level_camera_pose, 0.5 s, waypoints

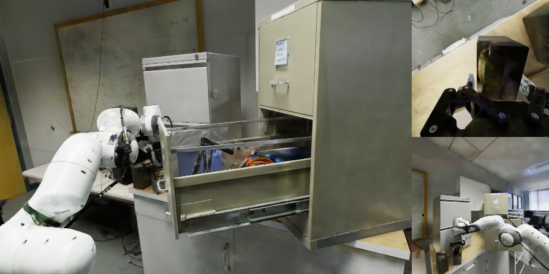R -243 459 1243, 10 99 6, -51 0 86, 77. Camera 569, -1 23 97, 100 6 0
R439615561510599506449500586077

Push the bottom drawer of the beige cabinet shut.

R440597557519598507447504584078
